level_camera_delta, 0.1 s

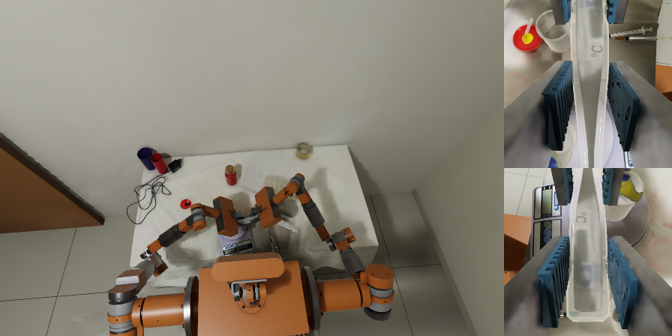R -20 1233 484, -55 82 -12, -21 0 98, 23. L -74 1236 471, 56 82 12, 21 1 -98, 21. Camera 1376, -2 85 52, 100 2 0

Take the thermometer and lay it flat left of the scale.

R500500500500500500523 L500500500500500500479
